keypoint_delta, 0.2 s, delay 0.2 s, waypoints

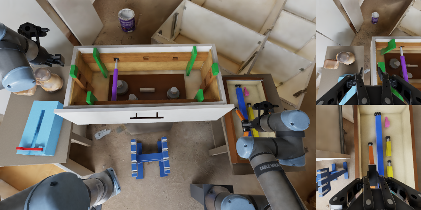R 492 830 211, 0 98 17, 100 0 0, 25. L -445 622 441, -1 94 34, 100 0 4, 51. Camera 1476, 2 93 37, 100 -2 0

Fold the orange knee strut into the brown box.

R500525501525500497475500498 L500500500504501501495500501
